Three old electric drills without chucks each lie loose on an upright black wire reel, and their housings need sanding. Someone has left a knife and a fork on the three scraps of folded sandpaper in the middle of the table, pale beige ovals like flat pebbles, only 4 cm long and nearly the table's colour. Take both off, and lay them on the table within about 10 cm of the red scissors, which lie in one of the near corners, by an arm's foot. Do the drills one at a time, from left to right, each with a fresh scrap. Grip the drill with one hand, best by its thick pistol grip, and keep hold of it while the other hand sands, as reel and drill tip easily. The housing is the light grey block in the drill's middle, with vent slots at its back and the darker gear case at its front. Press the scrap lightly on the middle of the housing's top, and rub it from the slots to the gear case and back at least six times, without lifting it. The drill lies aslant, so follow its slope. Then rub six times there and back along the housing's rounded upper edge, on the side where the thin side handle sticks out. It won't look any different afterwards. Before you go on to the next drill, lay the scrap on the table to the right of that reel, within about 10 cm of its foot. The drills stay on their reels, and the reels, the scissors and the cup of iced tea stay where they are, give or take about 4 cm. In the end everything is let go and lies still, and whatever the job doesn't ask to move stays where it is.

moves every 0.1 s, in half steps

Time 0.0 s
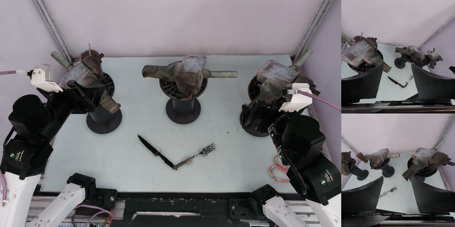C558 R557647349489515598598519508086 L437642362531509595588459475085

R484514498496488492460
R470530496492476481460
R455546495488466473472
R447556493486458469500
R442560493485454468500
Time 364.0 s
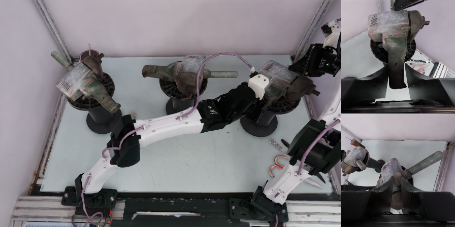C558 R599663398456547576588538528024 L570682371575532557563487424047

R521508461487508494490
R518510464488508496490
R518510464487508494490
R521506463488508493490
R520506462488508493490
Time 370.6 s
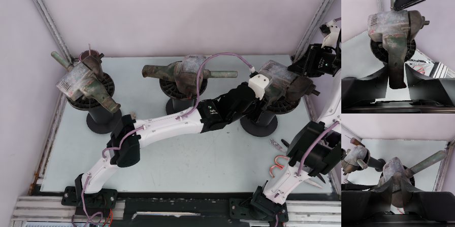C558 R597663398455548576588537529024 L570682371575532557563487424047

R482524526492496504490
R478524528492496504490
R475524529493496502490
R475524529493496502490
R476524530493496502490
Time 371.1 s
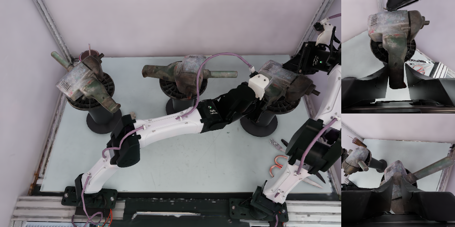C558 R594663401453547575587538532024 L570682371575532557563487424047

R482526529493496502490
R482526529493496502490
R481526531493496502490
R476524530493496502490
R475524529492496504490
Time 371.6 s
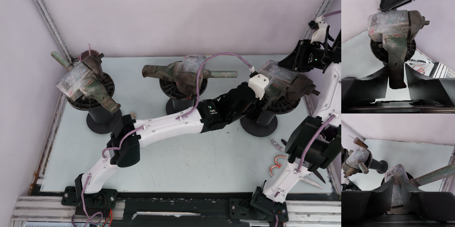C558 R591664405450546574586538534024 L570682371575532557563487424047

R476524527492496504490
R489522517492498501490
R498520506492500501490
R505518497490502500490
R510518490490504500490
R517516485491504498490
R516516480488506499490
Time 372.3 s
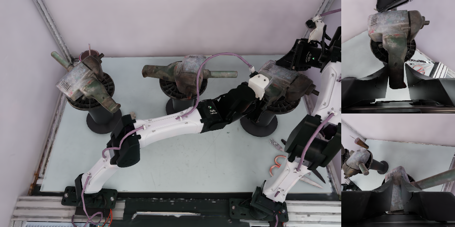C558 R590665406449545573585539535024 L570682371575532557563487424047

R520514475490506497490
R524514470490508497490
R526514467488508496490
R524512466489508494490
R521512463489508494490
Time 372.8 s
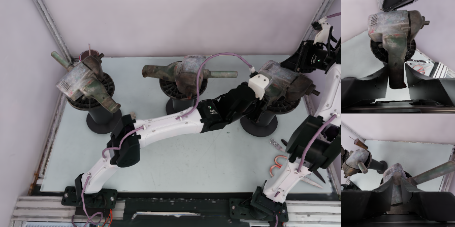C558 R594665404451545574586539533024 L570682371575532557563487424047

R518512464489508494490
R518510464489508494490
R520510465487508494490
R520512465487508494490
R521510463487508494490
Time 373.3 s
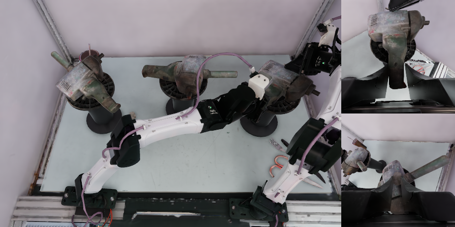C558 R596664401453546576587538531024 L570682371575532557563487424047

R525508461488510493490
R527508460488510493490
R524506460488510493490
R521508461487508494490
R521508461487508494490
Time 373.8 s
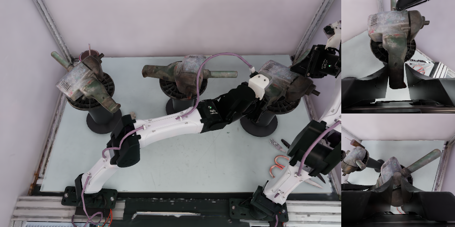C558 R600663397456547577588538528024 L570682371575532557563487424047

R521508461487508494490
R524506460486510492490
R524506460486510492490
R512508471488508493490
R502510481488504496490
